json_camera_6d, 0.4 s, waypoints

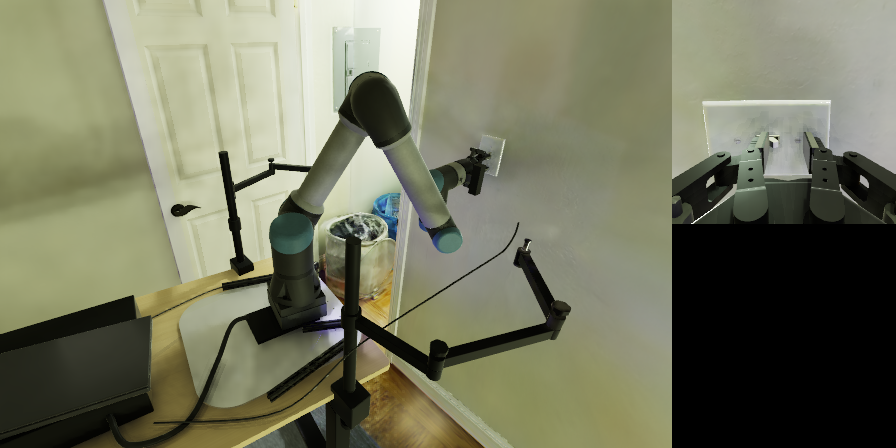R 489 -201 1156, 79 -31 53, 1 87 50, 32. Camera 687, 0 -87 -49
{"arm": {"position": [0.489, -0.201, 1.156], "rotation": [0.614, 0.391, -0.686, 0.007, 0.866, 0.500], "gripper": 0.032}}

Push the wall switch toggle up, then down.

{"arm": {"position": [0.465, -0.194, 1.138], "rotation": [0.616, 0.391, -0.684, 0.000, 0.868, 0.496], "gripper": 0.073}}
